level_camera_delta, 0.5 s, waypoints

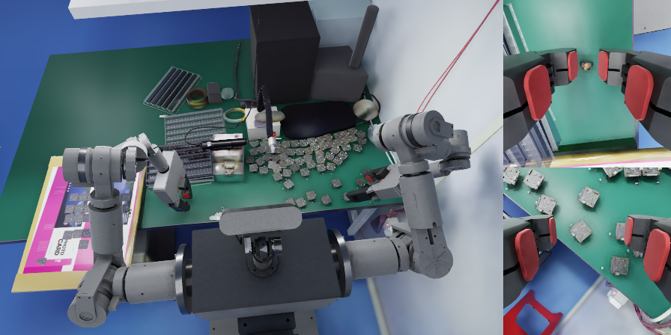R 431 1174 574, -30 90 30, 71 1 70, 106. L -317 1235 540, 8 100 -2, -13 -1 -99, 41. Camera 1284, -2 87 50, 100 2 0

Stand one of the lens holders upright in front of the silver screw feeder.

R500500500500500500499 L498526501500501501511
